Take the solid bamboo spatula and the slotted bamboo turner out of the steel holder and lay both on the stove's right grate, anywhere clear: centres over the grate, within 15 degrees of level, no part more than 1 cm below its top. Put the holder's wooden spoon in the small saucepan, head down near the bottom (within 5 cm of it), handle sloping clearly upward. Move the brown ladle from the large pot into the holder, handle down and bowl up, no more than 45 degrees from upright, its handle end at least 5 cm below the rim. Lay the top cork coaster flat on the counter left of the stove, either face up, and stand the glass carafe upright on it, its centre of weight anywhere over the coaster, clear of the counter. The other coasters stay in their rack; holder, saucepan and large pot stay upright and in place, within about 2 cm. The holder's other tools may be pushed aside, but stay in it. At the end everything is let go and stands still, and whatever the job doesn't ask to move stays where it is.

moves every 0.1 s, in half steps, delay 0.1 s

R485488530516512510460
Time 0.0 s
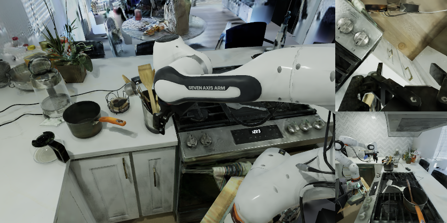C540 R502645397504600499436502423089e593565322

R470474560530522518460
R462464586544532523460
R464458596552538524460
R464458596554540527462
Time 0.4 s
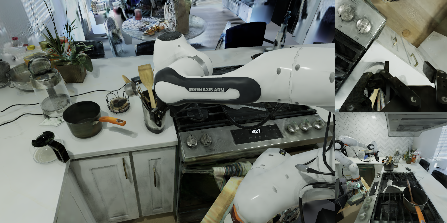C540 R495641407494599515427506432059e592565320

R465456594554540527471
R467458596554540527480
R467458596554540527489
R468460597554540527500
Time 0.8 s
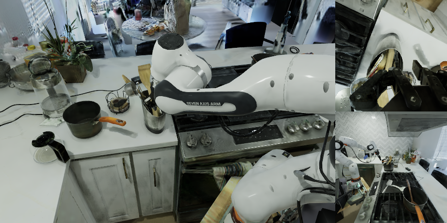C540 R488634422486589543414510450029e587565316

R466462597553538526500
R467480593544532523500
R470496587536526518500
R476522580522518512500
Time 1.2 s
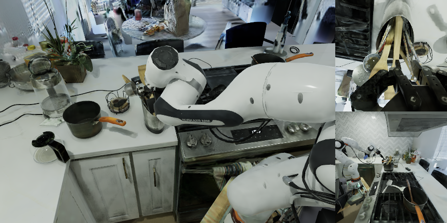C540 R483629436486574566406510469029e578565313

R482540574512510508500
R486532553506506506500
R487516534
R488500519
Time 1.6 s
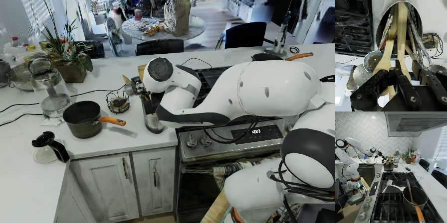C540 R482635444487571569404508473029e570563316

R489490512
R492488509
R495490509
R496494507
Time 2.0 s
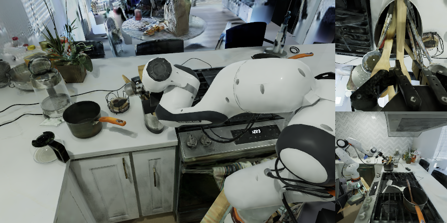C540 R481635444486570570404508474029e569563318

R499498504
hold
hold
hold
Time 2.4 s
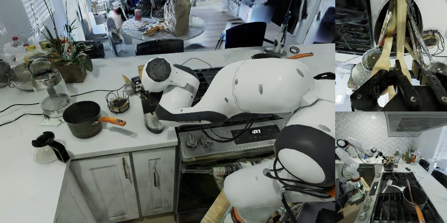C540 R481634445486570571404508474029e568563318

hold
R498514517
R497528533500498500500
R495536543
R494540544
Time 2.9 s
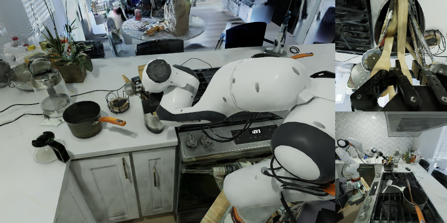C540 R481637448486569571404508474029e567563321

R491538541
R488532536496498502500
R488526530
R488522527
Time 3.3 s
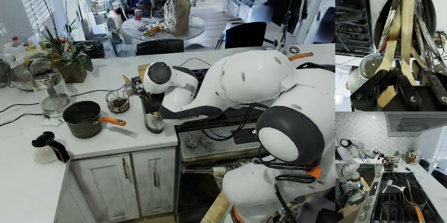C540 R480642454486570570404507473029e563562327

R491514519
R493508510
R496502504
hold
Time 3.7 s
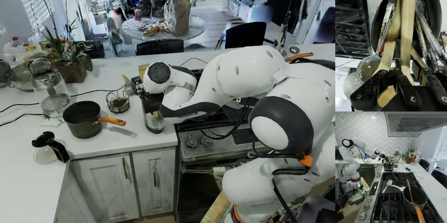C540 R479644456485571569404507472029e562561331

hold
R501498499503500500470
R503498500501500499470
R503498500500500500473
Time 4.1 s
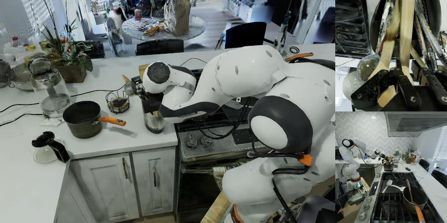C540 R479644456485570570404507472022e562561331

R504498498500500500478
R501480499500500500478
R500464500500500500478
R499436501
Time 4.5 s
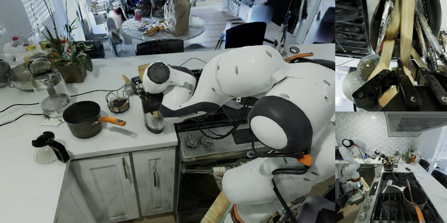C540 R479643456485570570404506472022e562561331

R500416500
R501398499
R504388498
R504384498
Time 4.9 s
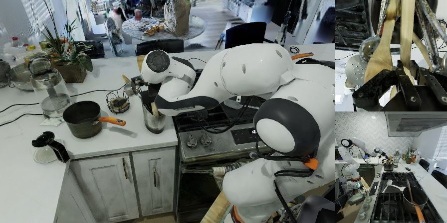C540 R478629458484568571404506473022e565561329

R504384498496498496490
R503422494496498496490
R501460493493498496490
R501494490493496496490
